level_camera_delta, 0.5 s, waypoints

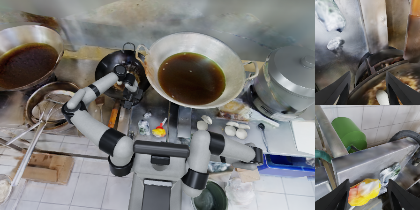R 44 1131 365, -49 77 40, -86 -51 -7, 51. L -141 929 587, -19 98 5, -95 -19 23, 47. Camera 1185, 1 86 51, 100 -1 0

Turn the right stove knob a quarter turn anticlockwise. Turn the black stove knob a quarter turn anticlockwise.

R644493506495511524499 L491590393505502526499
